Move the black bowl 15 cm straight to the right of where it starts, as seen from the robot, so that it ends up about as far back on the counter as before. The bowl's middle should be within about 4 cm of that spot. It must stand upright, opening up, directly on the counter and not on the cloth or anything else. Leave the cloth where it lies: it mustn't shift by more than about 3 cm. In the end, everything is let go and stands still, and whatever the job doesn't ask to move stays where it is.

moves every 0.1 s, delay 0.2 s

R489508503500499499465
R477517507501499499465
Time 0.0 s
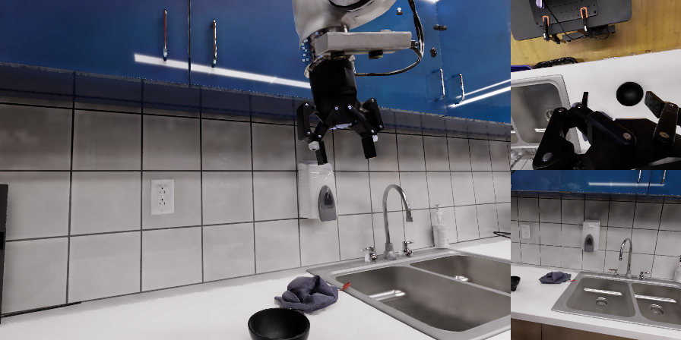C495 R539491354512599498403511478088e610413267

R467525510501498498468
R461529513502498497478
R460530516502498497488
R460530517502498497500
R460530517502499497500
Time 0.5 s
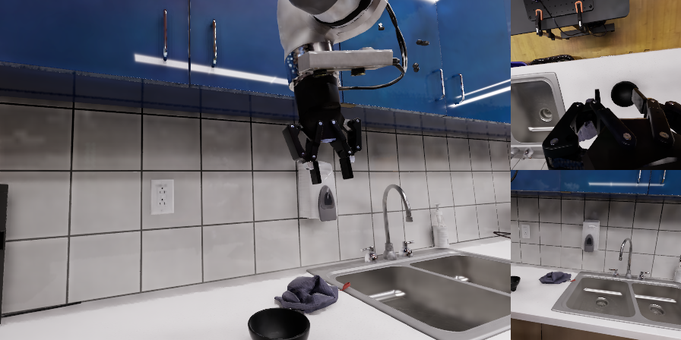C495 R530500356514599499404513475052e606413274

R460530517502499497500
R461531517502499497500
R461532517502498498500
R462532517502498498500
R463534516502499498500
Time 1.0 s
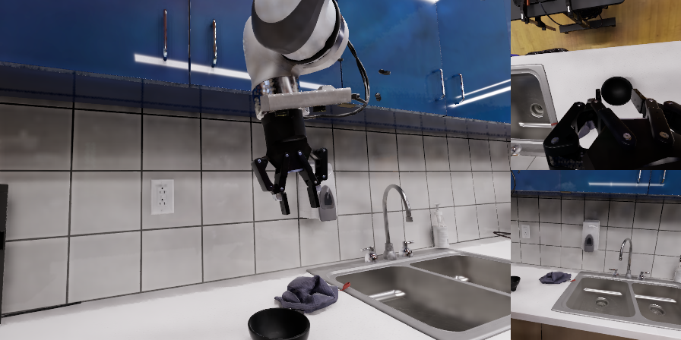C495 R517512361517599502405517472053e597414288

R464535516502499498500
R464536516502499498500
R466538516502499498500
R468539516502498498500
R470540515502498498500
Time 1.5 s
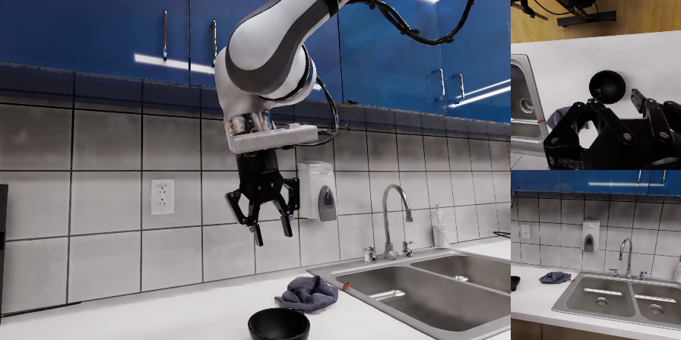C495 R505525365519598504407520469053e588419302

R474542515502499498500
R477544515502499498500
R481542515502499498500
R485532513
R490527512503500499500
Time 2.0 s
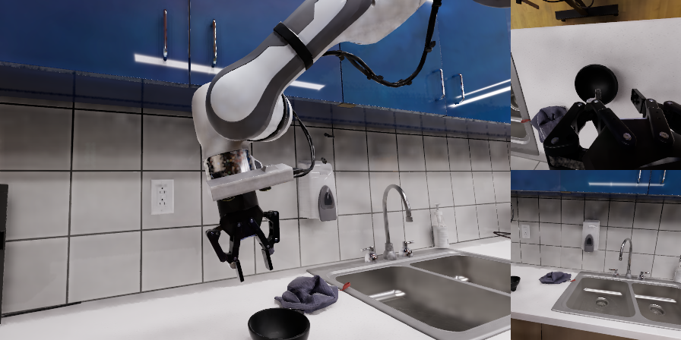C495 R498541369522597506409522466053e580426313

R494522511503500499500
R497520509503500499500
R499517508503500499500
R499515508
R499512508
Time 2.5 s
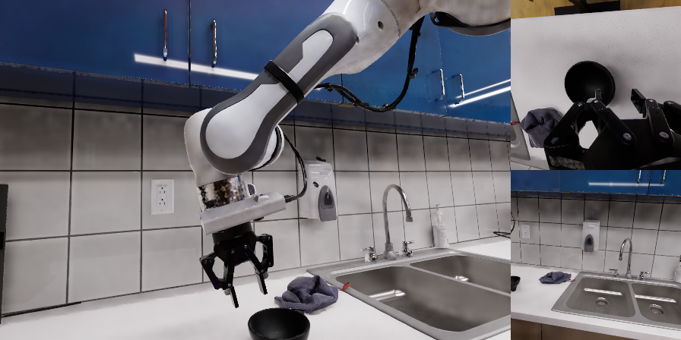C495 R496551371523597506409524465053e576431318

R499511507
R499510507503500499500
R499510507
R499509507
R498506506
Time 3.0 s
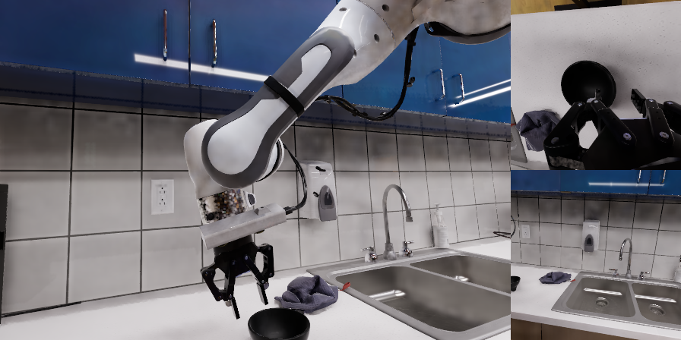C495 R496555371524597507410525465053e574433320

R498503506
R498501506
R499500506
R499500506
R499501504
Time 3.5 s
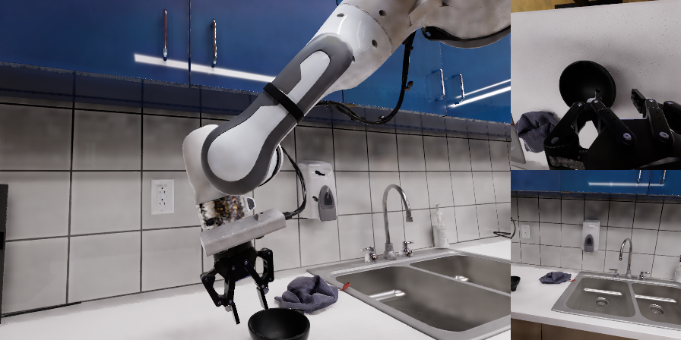C495 R496557372524597508410525465053e573433320

R499501503
hold
hold
hold
hold
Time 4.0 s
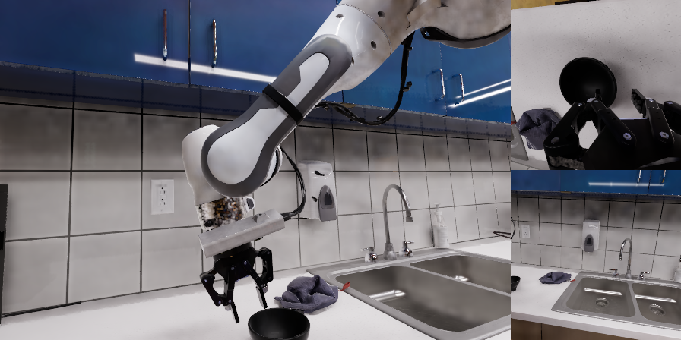C495 R496557373524597509410526466053e573434321

R500511501
R499523502
R501531502
R503534502
R503526502499500500491
R503516501499500500491
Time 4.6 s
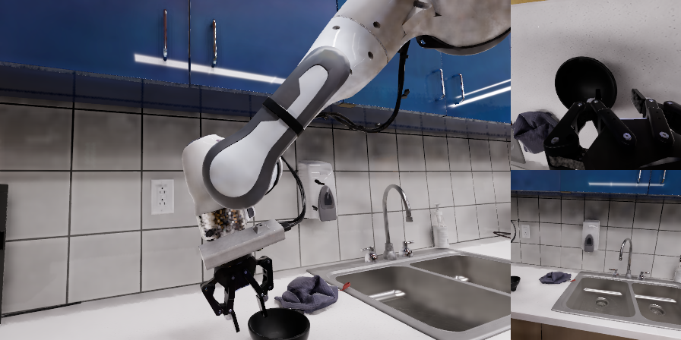C495 R496564374524597509410526466053e571436322

R501506501500500500460
R500500500500500500460
R500498500500500500460
R500498500500500500470
R501499499500500500480
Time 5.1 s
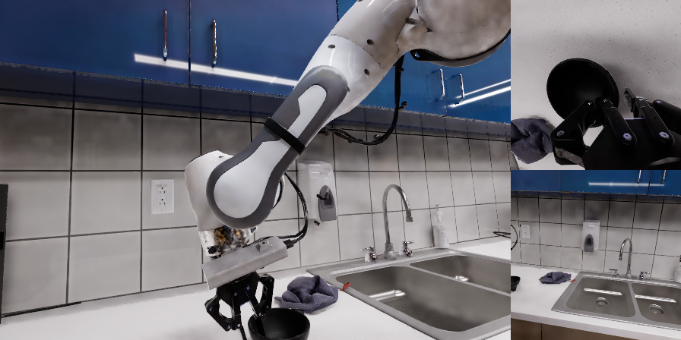C495 R496569374524597509410526466021e570439324

R501499499500500500489
R501499499500500500493
R501499499500500500493
R501499499500500500493
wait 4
R501494499
R501489499
R501477499
R501466498
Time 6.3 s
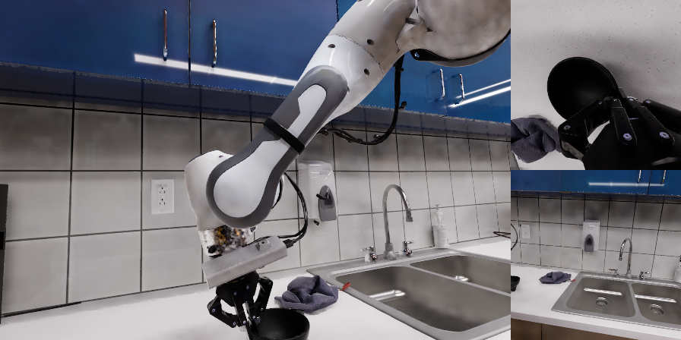C495 R496568374524597509410526466007e570438324

R502469497
R504476495
R505486494
R506493493497499499493
R506495493497499499493
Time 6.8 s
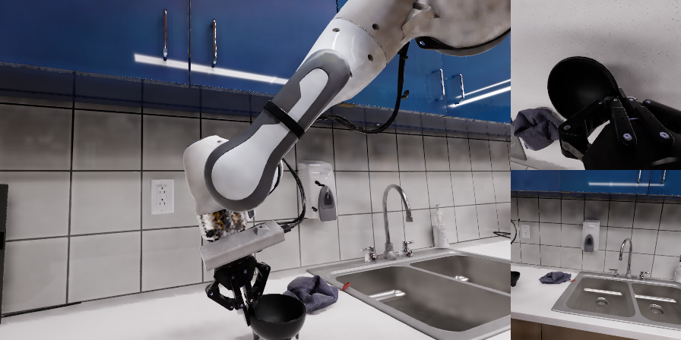C495 R495561376523597512409526467007e572436322

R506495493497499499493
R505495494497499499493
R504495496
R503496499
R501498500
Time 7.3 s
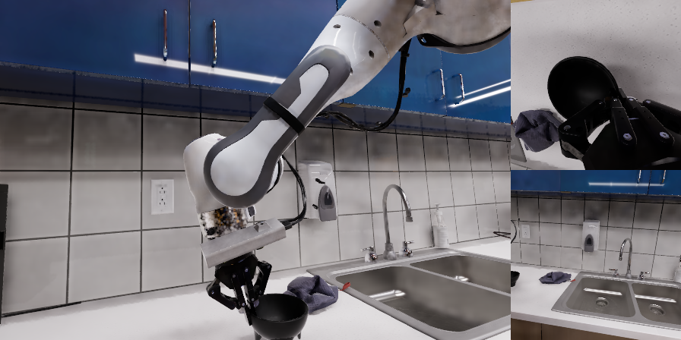C495 R496560374524597509410526466007e572435321

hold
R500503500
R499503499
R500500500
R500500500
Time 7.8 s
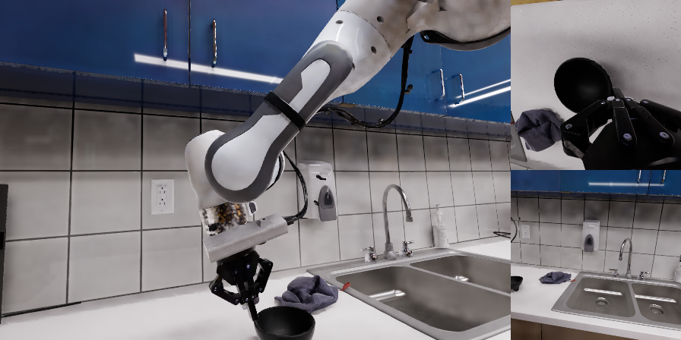C495 R497559374524597509410526465000e573434321

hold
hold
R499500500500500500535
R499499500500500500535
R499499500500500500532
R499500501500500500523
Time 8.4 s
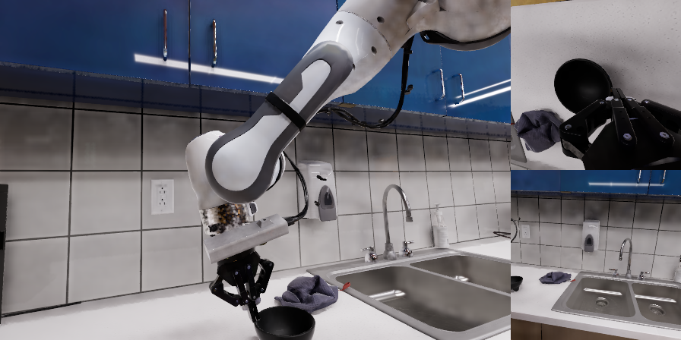C495 R497559374525597509410526465013e573434321

R500500501500500500513
hold
hold
hold
hold
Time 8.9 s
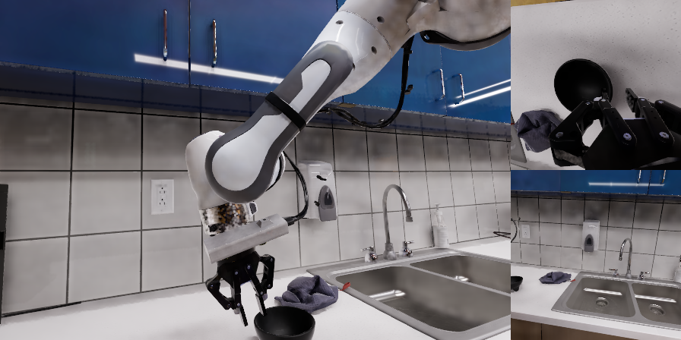C495 R497559374524597509410526465035e573434321

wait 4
R502508503501500499513
R503514506501500498513
R505519508502501498511
R504519508
R503520508
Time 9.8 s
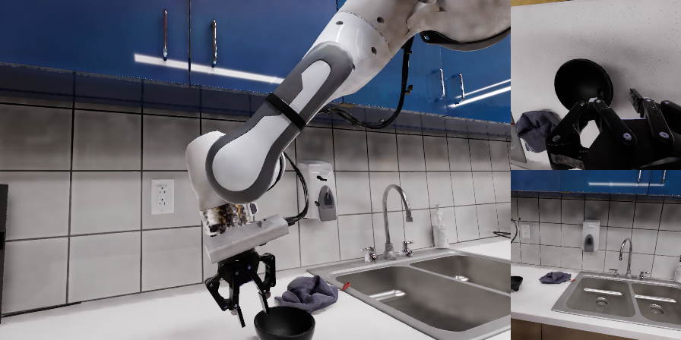C495 R498560374525596508410526465048e573435321

R501519507
R499518507503499499500
R499518507503499500500
R498519508503500500500
R497516508503500501500
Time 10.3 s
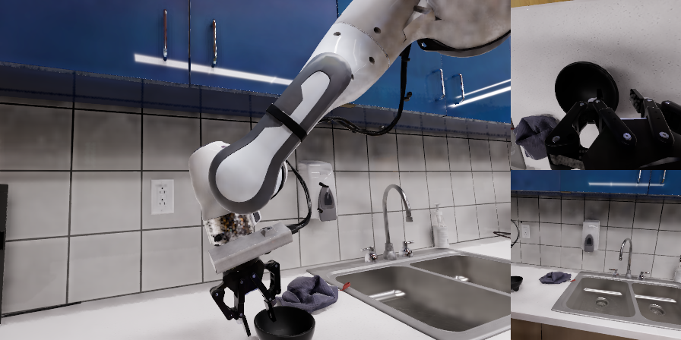C495 R500564374527596507410528465049e572436323

R497516508504500501496
R497515508504500501500
R497514507504500500460
R497512506504500500460
R497511506504500500460
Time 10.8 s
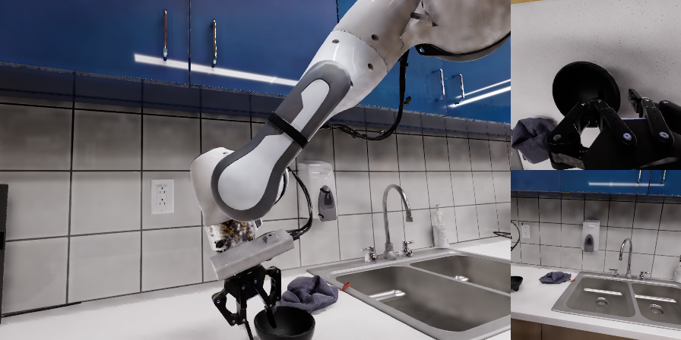C495 R501567375527596507410528465043e572437324

R496509506504500501467
R496509506504500501477
R496509505504500501486
R497509503503500500492
R497509501501500501493
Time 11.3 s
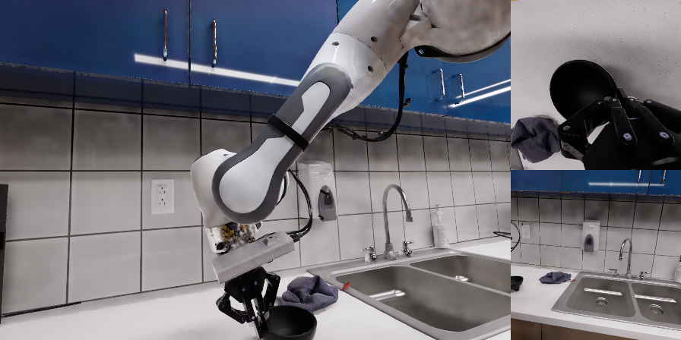C495 R501567376527596509411528465008e571437324

R497509500501501501493
R497509501
R497509500
R497509500
R497509500
R497509500
R497509500
R497509500
R497509500
R497509500
R497509500
R497509500
R497509500
R497502500
R497495500
R497485500
R497476500
R498478499
R499481498
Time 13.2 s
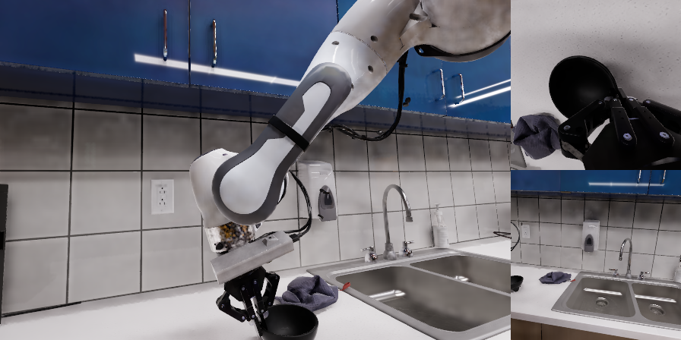C495 R500566377527596510411529466007e571437324

R501487496
R502490494
R502492494
R502492494
R502492495
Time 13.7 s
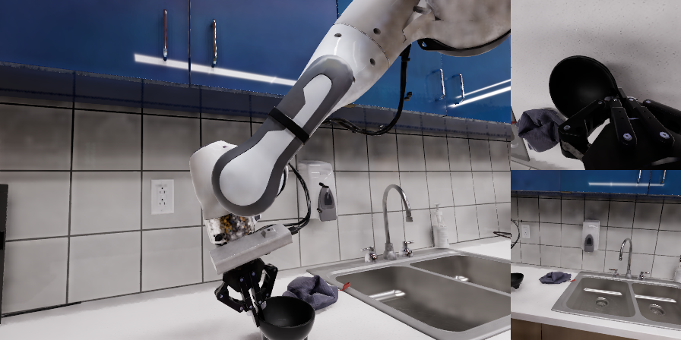C495 R500563378526596511410528466007e572436322

R502494496
R501496498
hold
hold
R501502500
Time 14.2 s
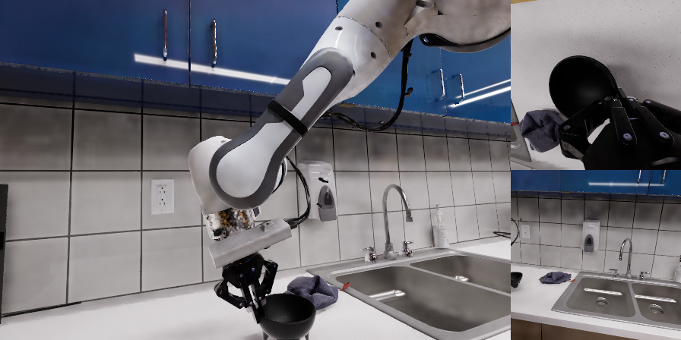C495 R500561376527596510410528466007e573435322

R501502500
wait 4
R512499506
R524498511
R536496515
R543495518
R542495517
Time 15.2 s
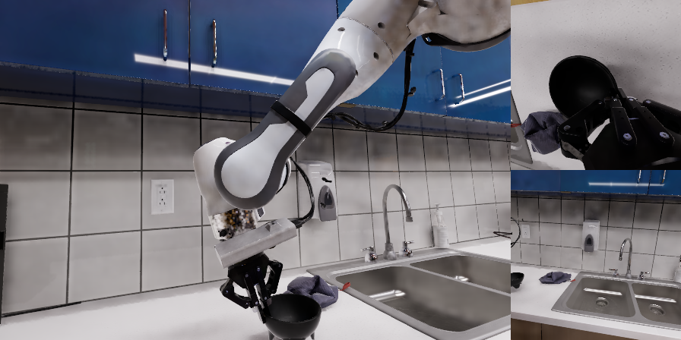C495 R505561378528596509411529466007e575433322

R543496516
R542497515
R539497513
R527497510
R520503507
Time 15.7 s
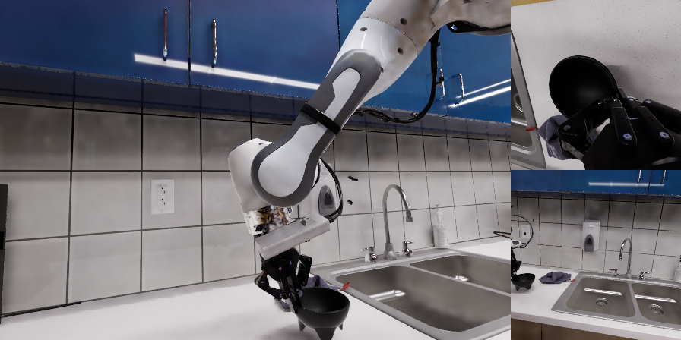C495 R522561385528596508410529467007e582429321

R514507506
R512511506
R510511507
R508509508502498501493
R506508509502498501493
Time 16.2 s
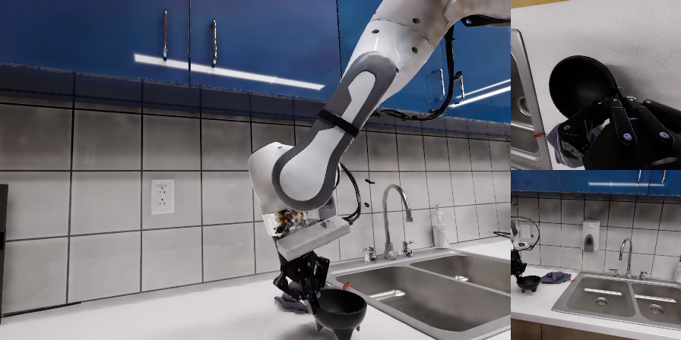C495 R529563386527596508410528467007e585428320

R505508509503498501493
R503507509503498501493
R501508509503498501493
R499510508503498500493
R498510508503498500493
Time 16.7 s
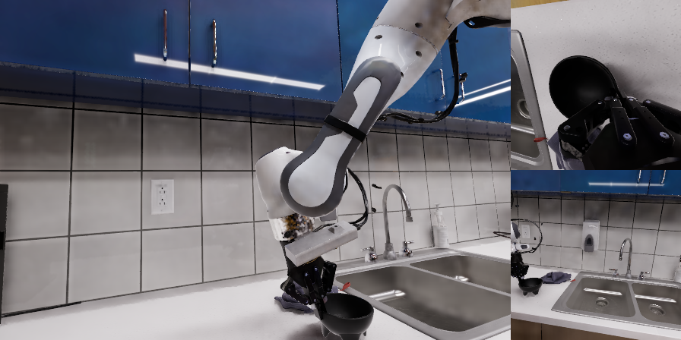C495 R532565386527596507410528467007e585428321

R497509508503498501493
R496507508503499501493
R496506508
R496505508
R496505508
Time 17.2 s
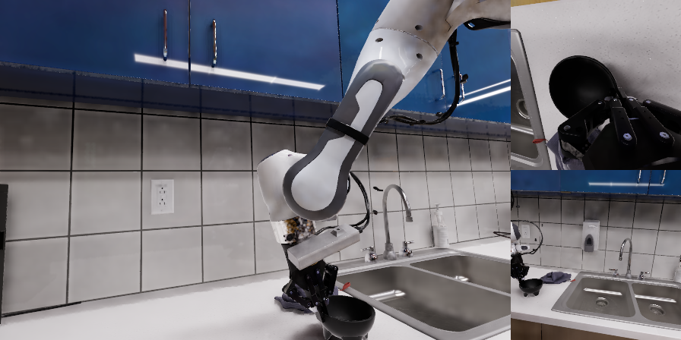C495 R533567386527596508410528466007e585428321

R496505507
R497504504
R497503503
R497503502
R497503502
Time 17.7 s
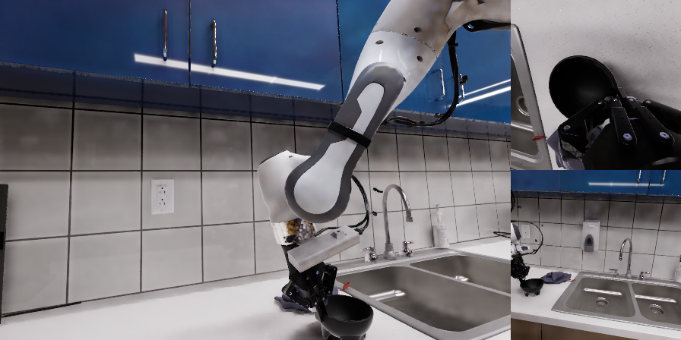C495 R532567388527596510410529466007e585429322

R497503502
R497503502499500500524
R498503501499500500524
R498502500499500500522
R500500500499500500513
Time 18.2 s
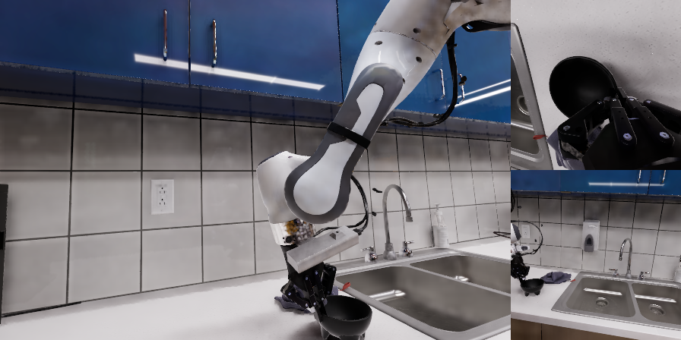C495 R532568388527596510410529466018e584429322

R501497500
R501495499
R502495498
R502496498
R503496498
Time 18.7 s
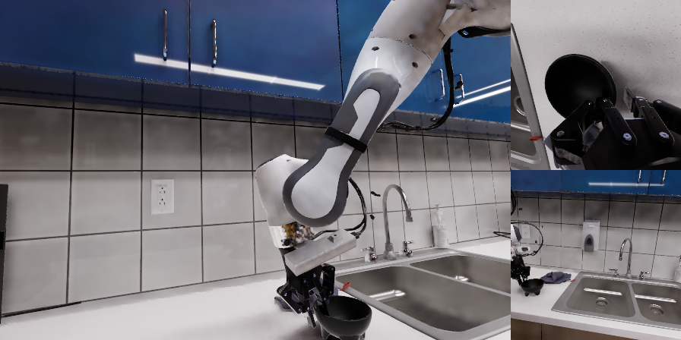C495 R531569389526596510410528466031e584430323

R503496498
R503496498
R503496497
R500488496500499499531
R498479494500500499531
R492465492499500500540
R488453490499500500540
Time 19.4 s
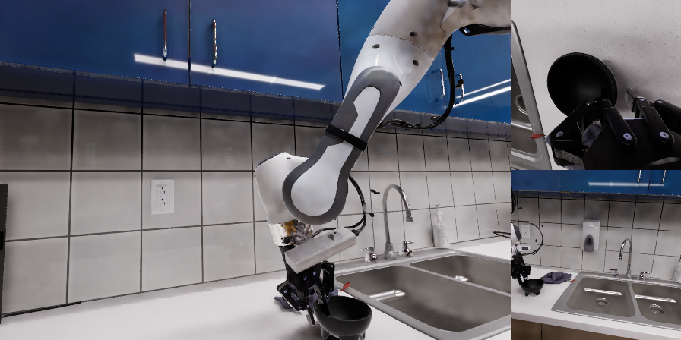C495 R531566389527596511410529466043e585428321

R485445490500500500536
R484442491500500500527
R488460493500500500518
R492478495499500500508
R496495496
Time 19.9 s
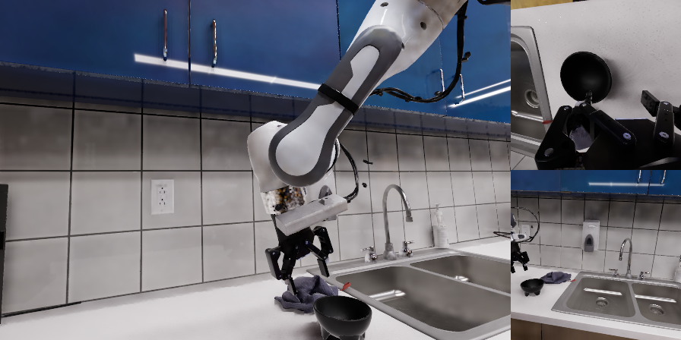C495 R527548387527596511410529466088e587424314

R498503498
R498504499
R497504499
R497504499
R497504500
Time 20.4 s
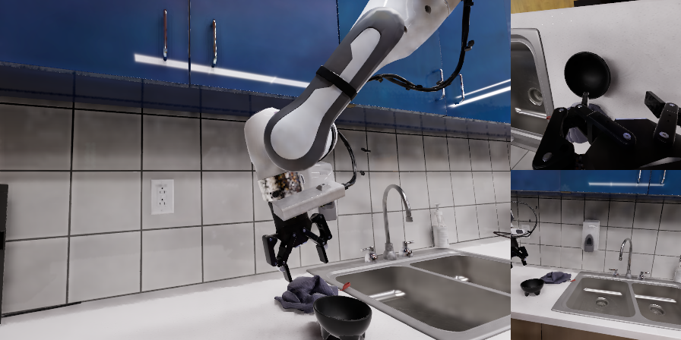C495 R526545386527596511410529466088e588422312

R497503500
R497502501
R497500502
R498500501
R500499501
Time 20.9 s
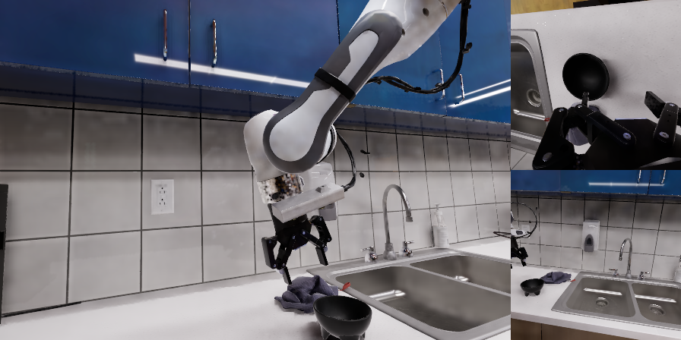C495 R526546386527596510410528466088e587423312

hold
hold
hold
hold
hold
